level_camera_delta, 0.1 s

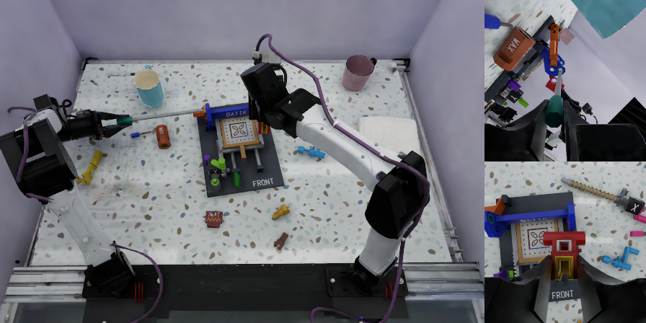R 56 737 566, -5 62 78, 100 -2 8, 32. L -328 833 588, 79 35 49, -12 -71 70, 18. Camera 949, 0 88 48, 100 0 0

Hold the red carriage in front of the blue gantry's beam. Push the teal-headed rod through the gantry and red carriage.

R467507524500489505468 L500500500500500500482
